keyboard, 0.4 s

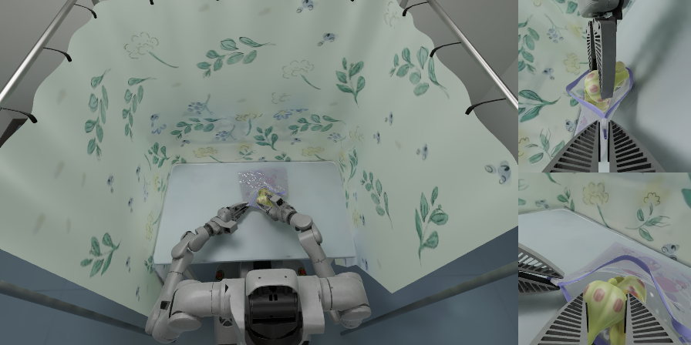R 34 1262 699, -52 54 66, 73 -12 67, 52. L -55 1271 675, 66 29 69, 15 85 -51, 11. Camera 1321, 1 82 57, 100 -1 0

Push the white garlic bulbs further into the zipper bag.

R> a4 f10 w4 x13 L> a1 w1 x11
